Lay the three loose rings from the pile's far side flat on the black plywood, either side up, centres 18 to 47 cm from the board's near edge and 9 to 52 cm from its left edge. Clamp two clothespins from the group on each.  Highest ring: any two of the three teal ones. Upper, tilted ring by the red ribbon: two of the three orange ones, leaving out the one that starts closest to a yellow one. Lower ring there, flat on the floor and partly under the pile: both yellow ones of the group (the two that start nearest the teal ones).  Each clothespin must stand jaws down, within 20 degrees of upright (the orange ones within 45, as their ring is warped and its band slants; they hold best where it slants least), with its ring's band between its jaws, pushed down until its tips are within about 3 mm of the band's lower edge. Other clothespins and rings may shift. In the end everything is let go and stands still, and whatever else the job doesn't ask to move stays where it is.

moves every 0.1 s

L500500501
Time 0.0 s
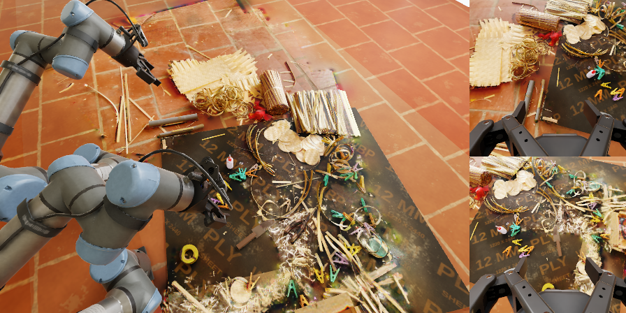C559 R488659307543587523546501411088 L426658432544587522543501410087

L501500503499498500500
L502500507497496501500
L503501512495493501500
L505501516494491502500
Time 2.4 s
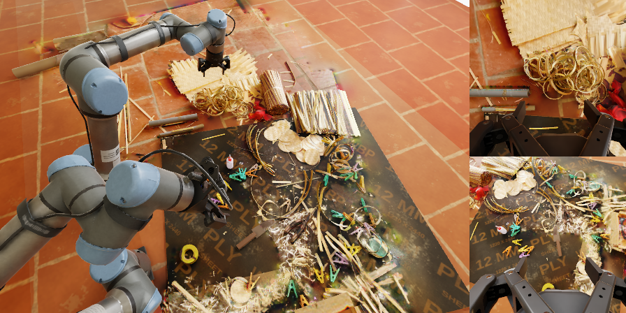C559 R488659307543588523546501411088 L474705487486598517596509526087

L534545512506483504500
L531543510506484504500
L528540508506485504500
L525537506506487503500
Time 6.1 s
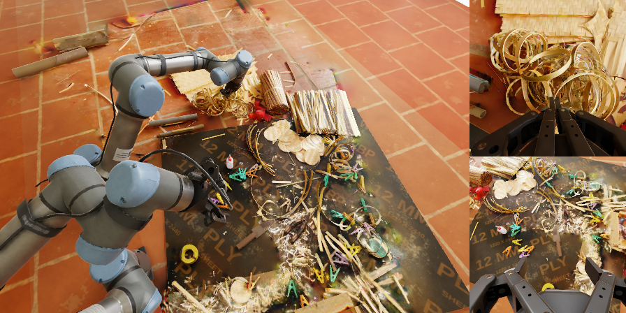C559 R488659307543588523546501411088 L488743493473594523581509558003

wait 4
L503489498
L506479495
L508471491
L508472488499500499498
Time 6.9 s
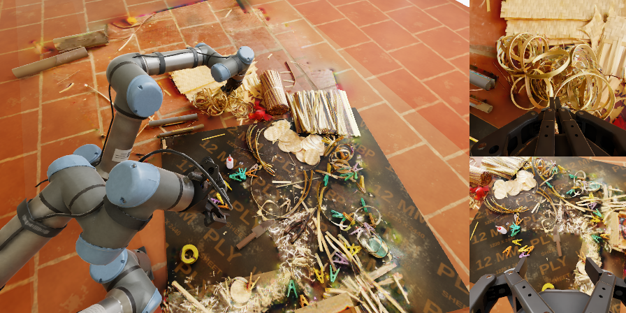C559 R488659307543588523546501411088 L489736491473594523581509558003

L505470474497503497498
L503468461496505495498
L500479468497505497498
L501491487
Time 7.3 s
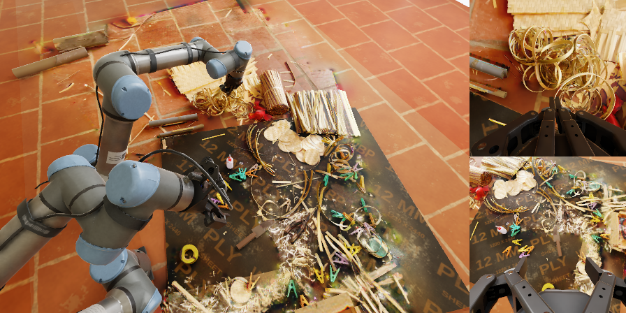C559 R488659307543588523546501411087 L490727481478595520583508555003

hold
hold
L501502499
L501502499
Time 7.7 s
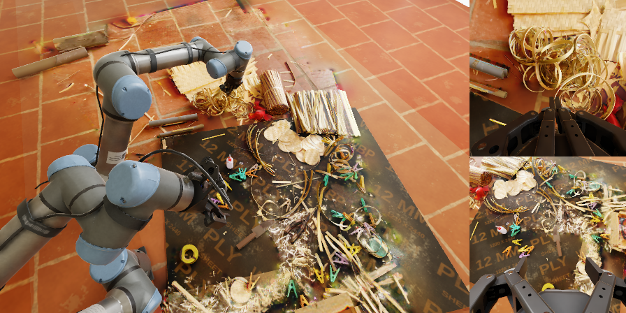C559 R488659307543588523546501411087 L490727481478595520584508554003

hold
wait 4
L501504495499501499498
L505516479498503497498
L508531455495507495498
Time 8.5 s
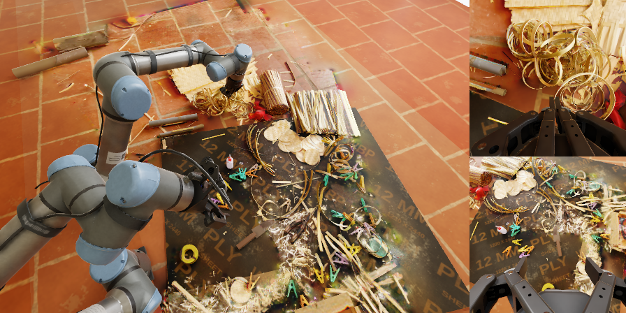C559 R488659307543588523546501411087 L491731476480596519585507552003

L509542432492511493498
L505549417490513492498
L499550409490514491498
L493547409491514491498
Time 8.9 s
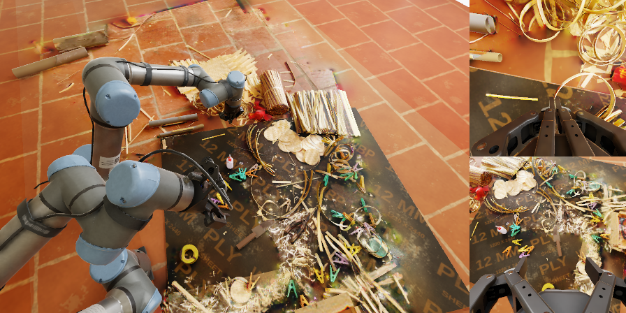C559 R488659307543588523546501411087 L492747451490599511592505539003

L488539416491513492498
L487530431493511493498
L490517455495507496498
L495507480498503498498
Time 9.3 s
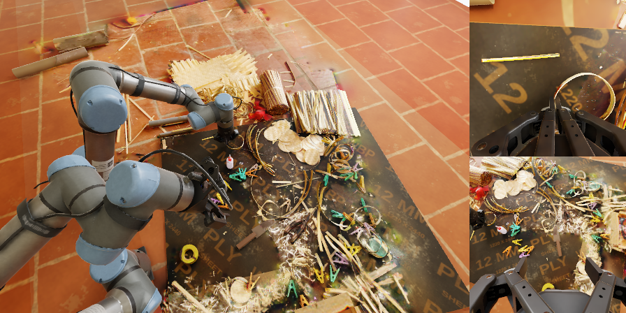C559 R488659307543588523546501411087 L488759424500600502597500525003

L499500495
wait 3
L500503500
L500507500
L500509500
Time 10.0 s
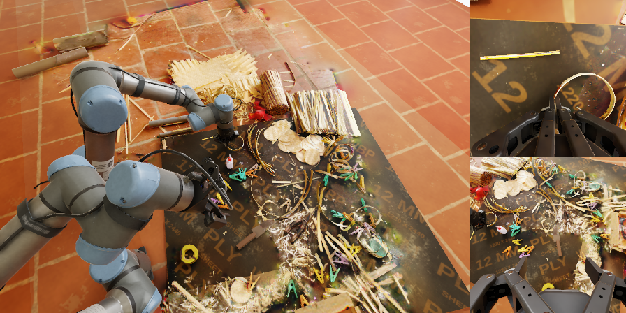C559 R488659307543588523546501411087 L488761424500600502597499525003

L499509499
L499505499500500500514
L499503500500500500509
L500501500500500500509
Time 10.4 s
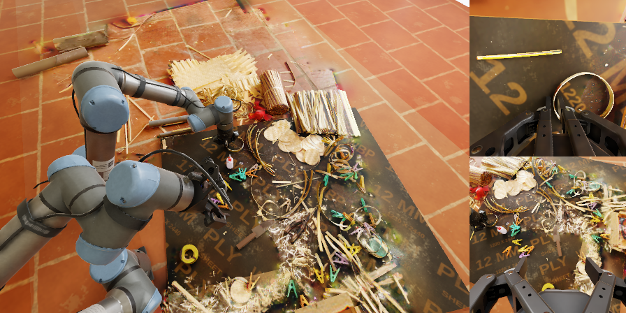C559 R488659307543588523546501411087 L488762423501600502597499525013

hold
hold
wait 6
L503482508500498501500
L507463516501496503500
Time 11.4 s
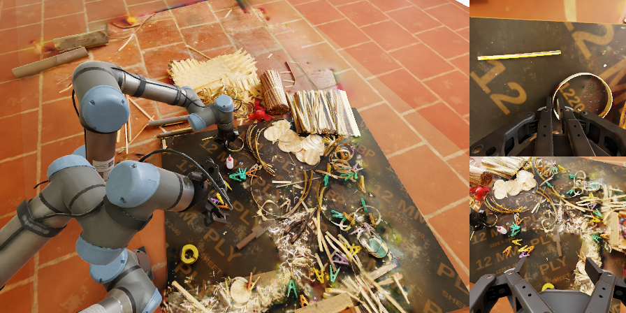C559 R488659307543588523546501411087 L488759425499600502597500526011

L513454533502492506500
L517460542503489507500
L520465549503487508505
L519466548503487509505
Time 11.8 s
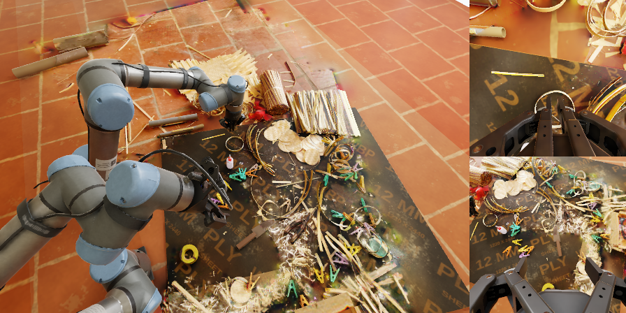C559 R488659307543588523546501411087 L495744440490599505592507539014

L519466549503488509505
L519467548503488509500
L519467548503488509500
L519466548503487509500
